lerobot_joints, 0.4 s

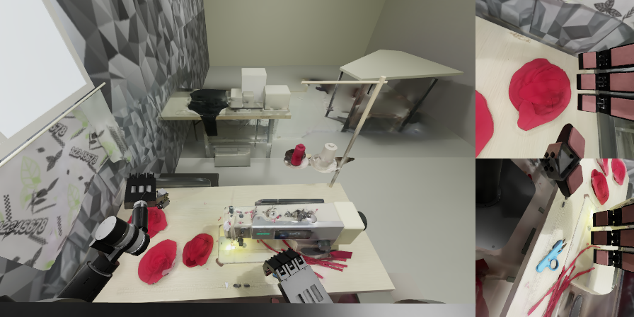R joints 68 -84 -110 -86 -11 -35 8, 285 -115 127, 20 94 -27, 94 -27 -23, 68, tips -27 91 161, -15 161 186, -21 184 162, -18 204 134. L joints 60 77 123 86 46 -55 130, 624 392 143, 64 -44 -63, -44 -88 17, 42, tips -22 -99 157, -31 -140 156, -36 -161 132, -36 -179 105. Torso joints 14. Base. Camera 107 0 884, 73 1 -68, 0 -100 -1
{"right_j1.pos": 68.1, "right_j2.pos": -84.0, "right_j3.pos": -109.6, "right_j4.pos": -86.4, "right_j5.pos": -10.8, "right_j6.pos": -34.8, "right_j7.pos": 8.0, "right_grip.pos": 58, "right_thumb_x.pos": -26.7, "right_thumb_y.pos": 91.0, "right_thumb_z.pos": 161.1, "right_index_x.pos": -15.2, "right_index_y.pos": 160.7, "right_index_z.pos": 185.8, "right_middle_x.pos": -20.8, "right_middle_y.pos": 184.0, "right_middle_z.pos": 161.8, "right_ring_x.pos": -17.8, "right_ring_y.pos": 204.1, "right_ring_z.pos": 134.3, "left_j1.pos": 60.0, "left_j2.pos": 77.1, "left_j3.pos": 122.6, "left_j4.pos": 86.1, "left_j5.pos": 46.1, "left_j6.pos": -54.8, "left_j7.pos": 130.1, "left_grip.pos": 34, "left_thumb_x.pos": -21.9, "left_thumb_y.pos": -98.7, "left_thumb_z.pos": 157.0, "left_index_x.pos": -30.6, "left_index_y.pos": -139.5, "left_index_z.pos": 155.9, "left_middle_x.pos": -36.3, "left_middle_y.pos": -161.0, "left_middle_z.pos": 132.3, "left_ring_x.pos": -35.7, "left_ring_y.pos": -179.3, "left_ring_z.pos": 105.3, "t1.pos": 13.7, "forward.pos": 0.0, "left.pos": 0.0, "turn_left.pos": 0.0}

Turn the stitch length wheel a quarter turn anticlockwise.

{"right_j1.pos": 58.4, "right_j2.pos": -80.5, "right_j3.pos": -102.5, "right_j4.pos": -92.5, "right_j5.pos": -1.4, "right_j6.pos": -36.5, "right_j7.pos": 13.3, "right_grip.pos": 69, "right_thumb_x.pos": -28.5, "right_thumb_y.pos": 90.0, "right_thumb_z.pos": 162.2, "right_index_x.pos": -3.9, "right_index_y.pos": 173.0, "right_index_z.pos": 196.5, "right_middle_x.pos": -9.4, "right_middle_y.pos": 197.1, "right_middle_z.pos": 172.3, "right_ring_x.pos": -6.6, "right_ring_y.pos": 217.0, "right_ring_z.pos": 143.8, "left_j1.pos": 60.0, "left_j2.pos": 77.1, "left_j3.pos": 122.6, "left_j4.pos": 86.1, "left_j5.pos": 46.1, "left_j6.pos": -54.8, "left_j7.pos": 130.1, "left_grip.pos": 34, "left_thumb_x.pos": -21.9, "left_thumb_y.pos": -98.6, "left_thumb_z.pos": 157.1, "left_index_x.pos": -30.5, "left_index_y.pos": -139.6, "left_index_z.pos": 156.0, "left_middle_x.pos": -36.2, "left_middle_y.pos": -161.2, "left_middle_z.pos": 132.4, "left_ring_x.pos": -35.8, "left_ring_y.pos": -179.1, "left_ring_z.pos": 105.1, "t1.pos": 13.7, "forward.pos": 0.0, "left.pos": 0.1, "turn_left.pos": 0.0}
